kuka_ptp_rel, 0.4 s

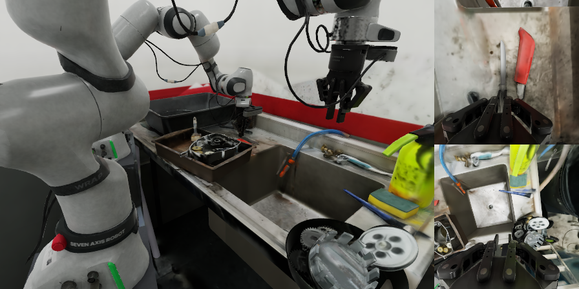R joints -51 8 56 -114 -7 118 3, 569 -259 321, 0 0 -100, 9 -100 0, 28. L joints 4 47 6 -98 -6 144 88, 651 404 16, -1 0 -100, -96 -27 1, 11. Camera 65 -701 503, 34 85 -40, 93 -37 0

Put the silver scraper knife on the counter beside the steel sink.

R: GRIP(28.2)
L: PTP_REL {A1 0.03, A2 -0.01, A3 0.00, A4 -0.05, A5 0.01, A6 0.03, A7 0.03}
L: GRIP(0.0)
